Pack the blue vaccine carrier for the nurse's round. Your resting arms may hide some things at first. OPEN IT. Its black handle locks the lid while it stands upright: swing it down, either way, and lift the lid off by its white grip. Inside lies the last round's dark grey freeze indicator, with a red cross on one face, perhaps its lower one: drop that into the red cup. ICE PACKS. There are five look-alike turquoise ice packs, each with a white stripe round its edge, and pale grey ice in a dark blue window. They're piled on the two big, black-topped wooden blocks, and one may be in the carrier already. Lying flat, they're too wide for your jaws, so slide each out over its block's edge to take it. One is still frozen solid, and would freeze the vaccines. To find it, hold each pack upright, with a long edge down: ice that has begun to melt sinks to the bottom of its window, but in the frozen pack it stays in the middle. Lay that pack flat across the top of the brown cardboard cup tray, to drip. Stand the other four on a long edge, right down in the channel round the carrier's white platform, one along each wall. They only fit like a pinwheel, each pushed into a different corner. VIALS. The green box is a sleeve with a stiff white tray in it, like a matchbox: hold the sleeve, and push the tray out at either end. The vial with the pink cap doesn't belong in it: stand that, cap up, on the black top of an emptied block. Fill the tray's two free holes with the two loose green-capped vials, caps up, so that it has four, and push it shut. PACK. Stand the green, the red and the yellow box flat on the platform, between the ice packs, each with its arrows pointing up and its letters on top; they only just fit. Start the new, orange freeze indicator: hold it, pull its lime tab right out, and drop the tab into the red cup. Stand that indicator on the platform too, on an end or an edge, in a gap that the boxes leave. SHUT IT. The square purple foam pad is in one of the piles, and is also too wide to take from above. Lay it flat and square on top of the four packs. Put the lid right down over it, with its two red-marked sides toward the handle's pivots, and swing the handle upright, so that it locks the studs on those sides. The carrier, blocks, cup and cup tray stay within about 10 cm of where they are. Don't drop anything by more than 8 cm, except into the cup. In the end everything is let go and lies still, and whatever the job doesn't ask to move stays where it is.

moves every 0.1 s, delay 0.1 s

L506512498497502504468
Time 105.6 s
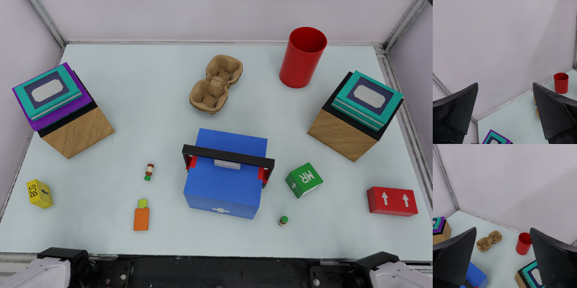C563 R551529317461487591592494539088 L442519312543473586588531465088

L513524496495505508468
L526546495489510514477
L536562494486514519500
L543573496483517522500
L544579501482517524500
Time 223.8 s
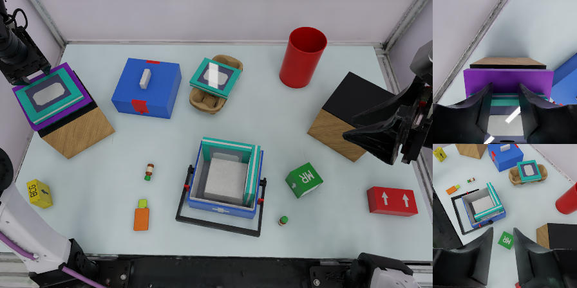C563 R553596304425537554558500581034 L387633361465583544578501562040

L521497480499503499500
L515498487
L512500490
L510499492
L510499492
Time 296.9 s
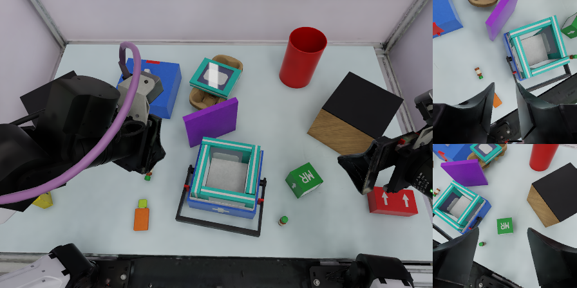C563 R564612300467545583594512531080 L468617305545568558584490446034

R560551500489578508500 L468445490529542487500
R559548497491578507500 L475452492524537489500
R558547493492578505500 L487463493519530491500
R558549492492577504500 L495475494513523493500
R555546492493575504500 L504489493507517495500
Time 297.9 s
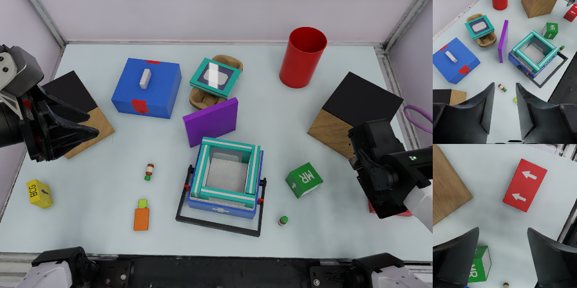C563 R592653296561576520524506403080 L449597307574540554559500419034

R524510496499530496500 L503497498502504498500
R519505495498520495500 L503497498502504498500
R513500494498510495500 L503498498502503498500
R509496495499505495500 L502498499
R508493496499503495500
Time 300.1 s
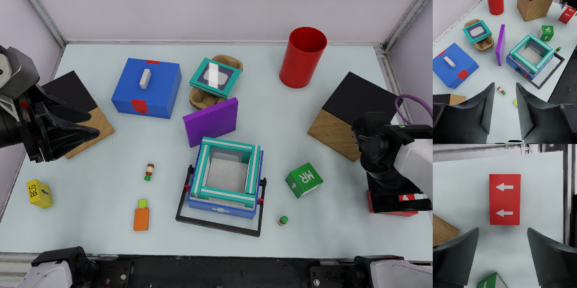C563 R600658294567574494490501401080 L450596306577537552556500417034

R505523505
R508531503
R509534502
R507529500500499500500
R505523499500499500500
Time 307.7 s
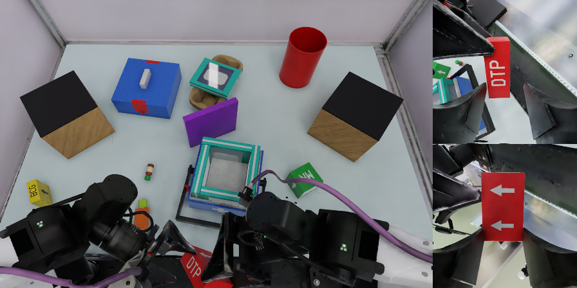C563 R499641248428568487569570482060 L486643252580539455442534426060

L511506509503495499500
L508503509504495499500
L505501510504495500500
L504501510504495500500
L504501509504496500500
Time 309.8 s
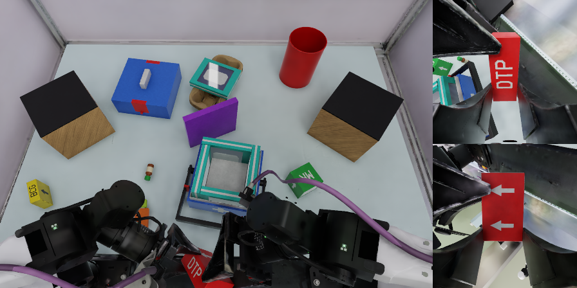C563 R499641249428568487570569482060 L489646254582541460445535424038

hold
hold
hold
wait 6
R500500500501500500520
R500500500501500500520
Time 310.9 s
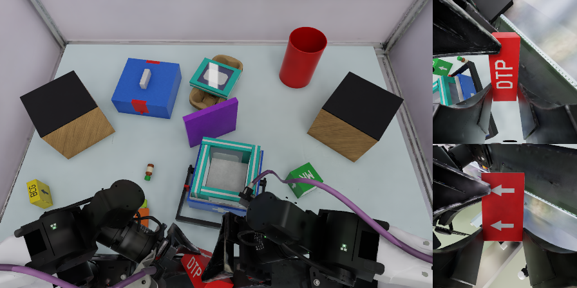C563 R499641249428568487569570482060 L489646254582541460445535424038

R500500500500500500519
L502498501
L504497503
L504497504
L504497504
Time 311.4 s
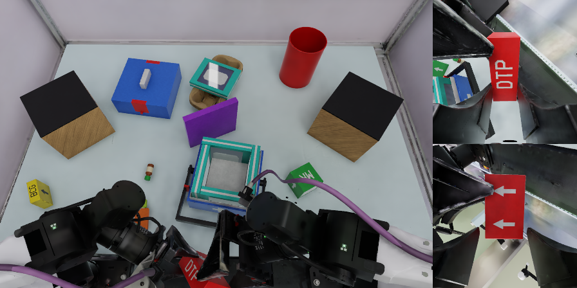C563 R499640249427568488569570482078 L488646253581542458443534425038

R501498499500499500500 L503498504
R502494498500498501500 L503499503
R509490503501498500500 L501500502
R515487506
R522483511
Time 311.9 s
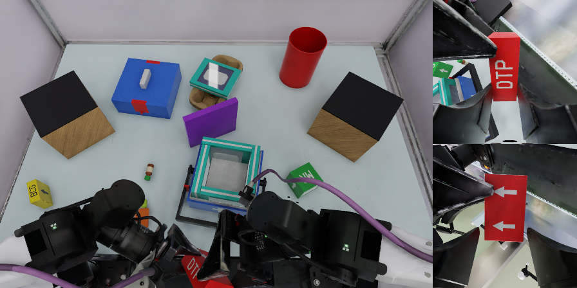C563 R499639249427567488568571482078 L489645254582540459444536425038

R527483512500497498500 L499502501
R524491510498497497500 L499502500
R520498507497497496500
R514504499497496496500
R509504494497495497500 L500502501
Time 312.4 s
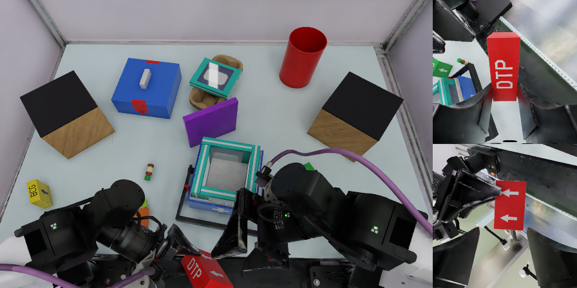C563 R505633257426567493567572481078 L489645254582540459444536425038

R505502492498495498500 L500502501
R503500494498496499500 L500502501
R503500495498497499500
R502500495498497499500
R502500496498497499500
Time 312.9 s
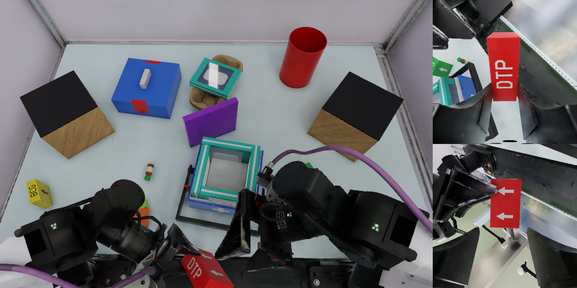C563 R507634256427568491568571482078 L489645254582541459445536425038

R501501497
R501501499
hold
hold
hold
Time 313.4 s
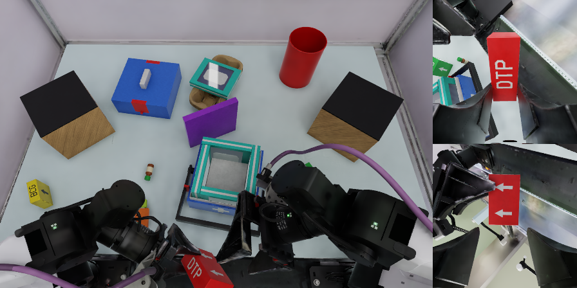C563 R507634255428568488569570482078 L489646254582541459445535425038

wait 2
R511495507510496499500
R522489514520492497500
R540476530537486496500 L500499501499499501490
R553467542550482495500 L499498502498498502490
R561461550558480495500 L499494507493491508490
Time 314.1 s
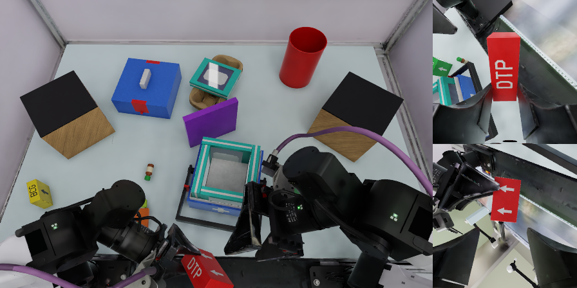C563 R512628262428569497569572500078 L489646254582541459445535424038

R562461551562479494500 L499491512489485514490
R560464550562478492500 L504478523481472525490
R556464551561476492500 L507466533475462533490
R553461550560477492500 L511461540471452537490
R549457550560477493500 L509465543470446539490
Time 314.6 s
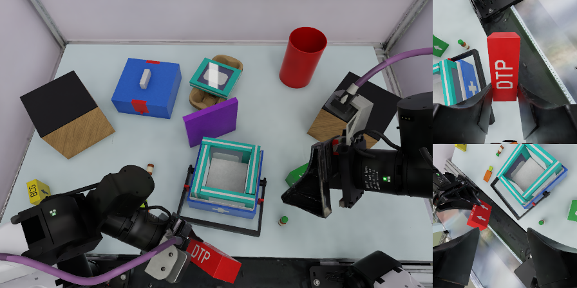C563 R535608285429559537568547556078 L492638261580553471460511409038

R541461541552479493500 L505476542470441539490
R532466536544481494500 L503476542473438537490
R519477524531485496500 L504480543477435534490
R511485515521488498500 L504483544481433532490
R502494505511492499500 L504489546486430528490
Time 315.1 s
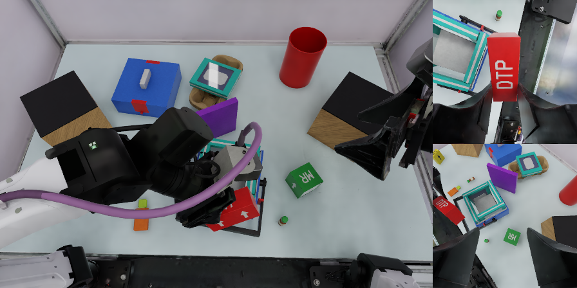C563 R553596303428540556563504578078 L501627279561579499529477407038

R499499500505495500500 L504491548491428526490
R496501497502496501500 L506498550497428521490
R496501497500497501500 L509502552502430517490
R496502497 L506517541504446513490
R496502497 L502528531505462509490
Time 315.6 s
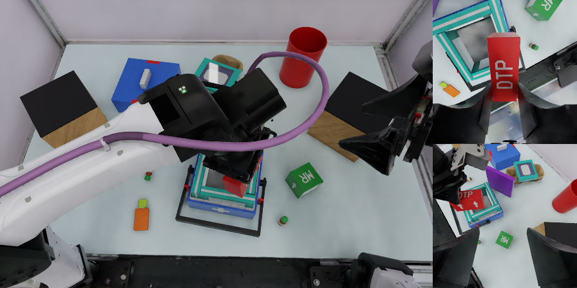C563 R554595304426538556560498580078 L512627297528592526590485459038

R496502497 L492526515503479507490
R496502497 L488518506503490505490
R497502497 L491507504503496503490
R498502498 L493500505504498502490
R499502498 L495493505504498501490
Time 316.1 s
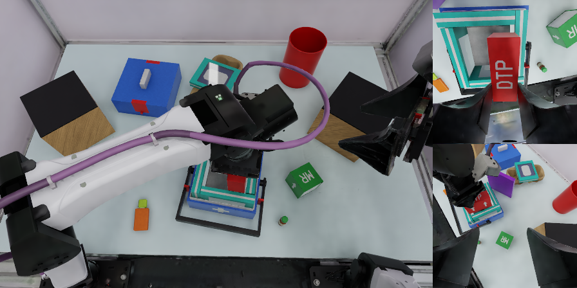C563 R554595304426537555559498581078 L511637300513594530598493480038

R499502499 L495492506504498500490
R499502499 L494492505504499501490
R500502500 L494492505504499501490
R500502500 L495493504504499501490
R500502500 L495493503503499500490
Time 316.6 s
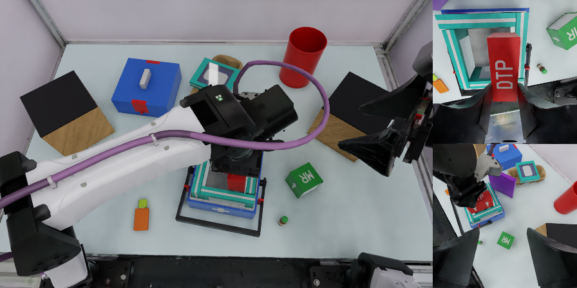C563 R554595304425537555559499581078 L511637301513594532598493481038

R500502500 L496493501
R500502500 L497493500
R500502500 L498494499
R500502500 L498497499
hold
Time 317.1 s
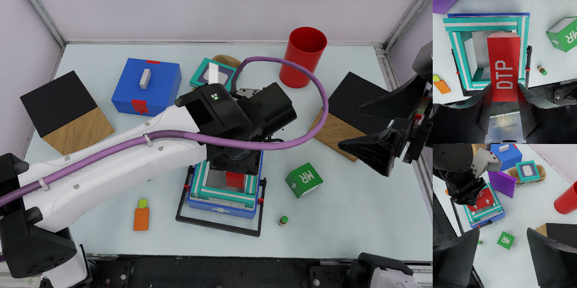C563 R554595304425537555559499581078 L510635302513593535598493481038

L499502499
L500502499
L500502499
L500502499
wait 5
L502502500500500499490
L503502501501500497490
L504507501501500497490
L506508502501500496490
L508508504502500494490
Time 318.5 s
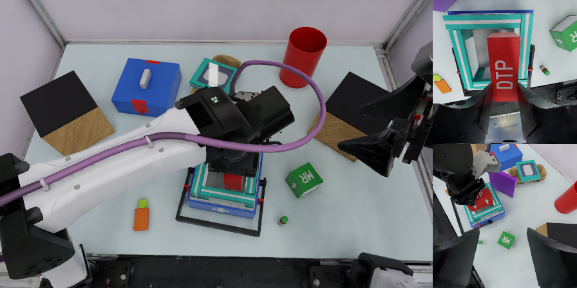C563 R554596304425537555559499581078 L509638301512593534598495481038

L509509505502500492490
L509511504501500490490
L510511504501501489490
L511511504500501489490
L511512505500500490490
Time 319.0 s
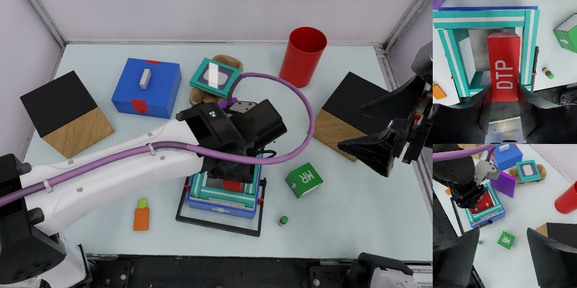C563 R554596304425537555559499581078 L509644300515593534598492481038

L510514506500500492490
L508516505500500495490
L507514505500500495490
L507513505500500496490
L505511504500500497490
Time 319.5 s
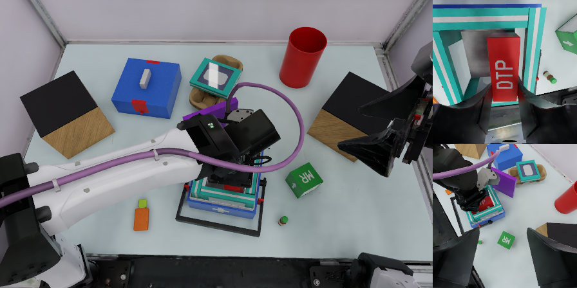C563 R554595304425537555559499581078 L510651300517593533597489481038

L504508503
L504506503
L504504503
L504501503
L504501503
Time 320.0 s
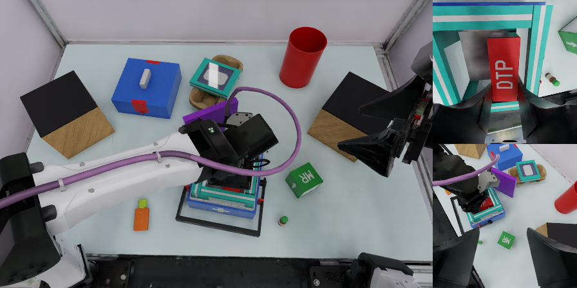C563 R554595304425537555559499581078 L510654300518593533597489481038

L504501503
L503501503
L502500502
hold
hold
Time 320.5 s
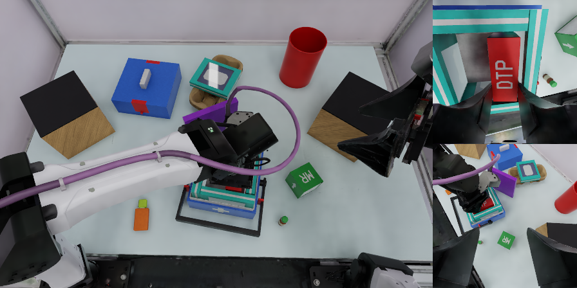C563 R554595304425537555559499581078 L511654301520592534597486481038

hold
hold
L499501500500500501514
L499501500500500501505
L499501500500500501505
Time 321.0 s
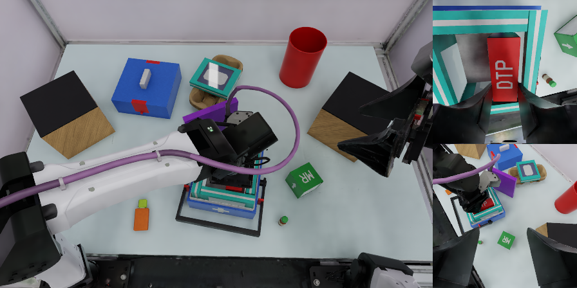C563 R554595304425537555559499581078 L511654301520592533597486481042

hold
hold
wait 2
L500497501
L501494501500500500500
L500490501
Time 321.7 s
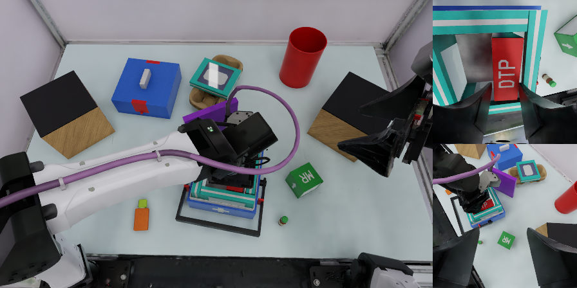C563 R554595304425537555559499581078 L511654301520592533597486481043

L500486501
L500482500
L499481500
L499477500
L499472500500500500500
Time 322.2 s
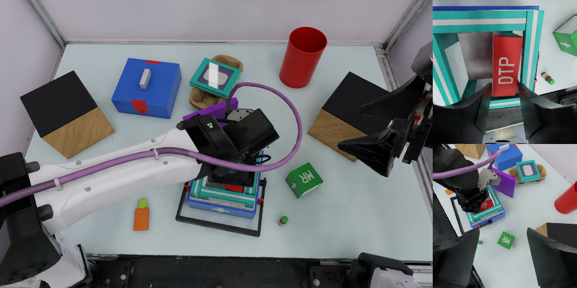C563 R554595304425537555559499581078 L511651301519592533597487481043

L500473500
L500478501
L498488499
L497493499
L498494500
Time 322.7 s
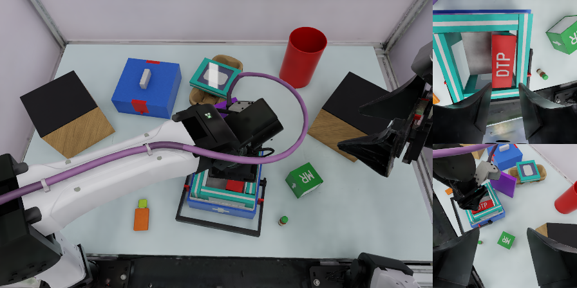C563 R554595304425537555559499581078 L511645301519592533597486481043

L500494501
L501494501
L501494501
L501494501
L501496501
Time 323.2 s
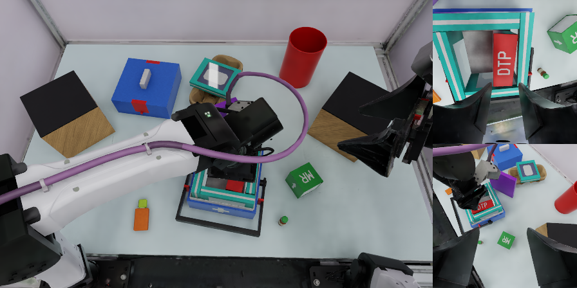C563 R554595304425537555559499581078 L511644301519593533597487481043

L500498500
hold
hold
hold
L500498501501500500539
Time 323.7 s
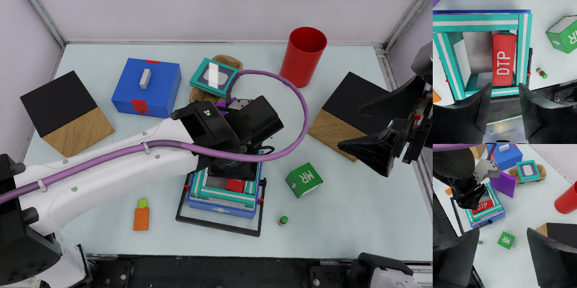C563 R554595304425537555559499581078 L511643301519592533597486481043

L500497501501500500539
L504500504503499503528
L507503508505499506500
L512507511506499508500
L514517512506499511500
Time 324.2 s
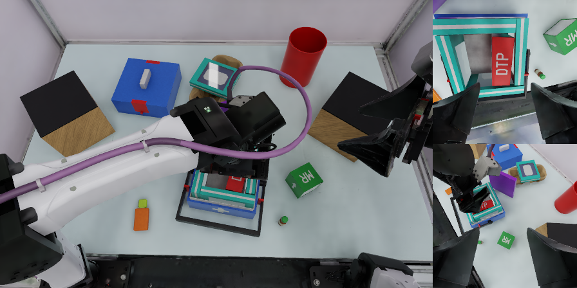C563 R554595304425537555559499581078 L512641303519592535597487481082

L513527510505499512500
L513530508505500511500
L509530505504500507500
L507528504504499504500
L505527502503499502500
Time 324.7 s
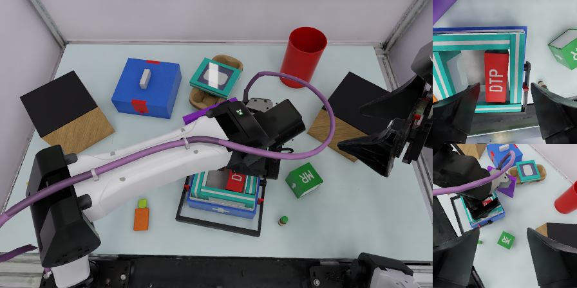C563 R554595304425537555559499581078 L516648306510592538598497481082

L503531500502499502500
L504527498502499503500
L507519497502499503500
L511514497502499502500
L512512497
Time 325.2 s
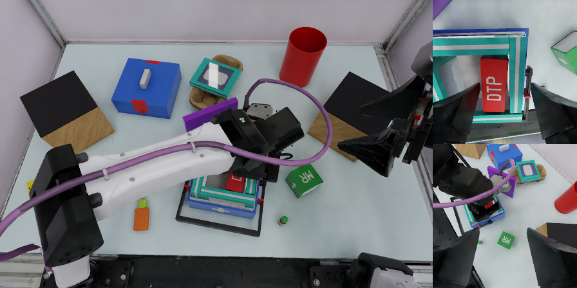C563 R554595304425537555559499581078 L517653306510592539598498481082

L509509499501499502500
L504508500
L496503501
L490498501
L488487499500499504500
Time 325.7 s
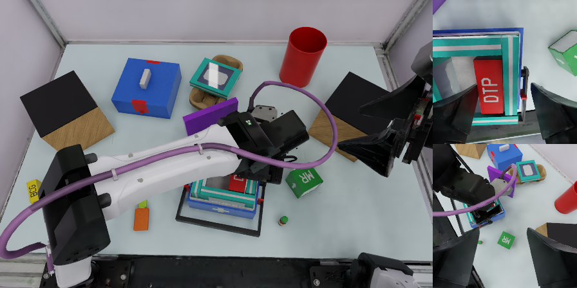C563 R554595304425537555559499581078 L519654306510592539598498480082

L486477497500499505500
L489463498501499504500
L493456500
L494464501502499501500
L494476501
